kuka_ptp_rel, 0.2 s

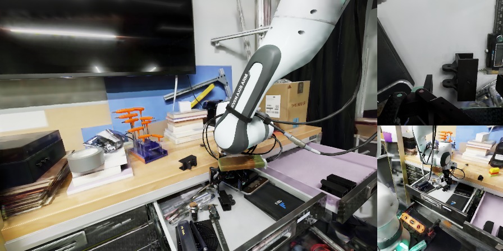R joints 4 20 3 -135 -5 157 30, 511 72 269, 1 0 -100, 31 95 1, 79. Camera 89 383 657, 91 -36 -23, -38 -92 -7

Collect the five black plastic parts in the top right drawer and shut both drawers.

PTP_REL {A1 0.34, A2 1.93, A3 -0.40, A4 0.39, A5 -0.25, A6 1.43, A7 0.24}
GRIP(79.4)
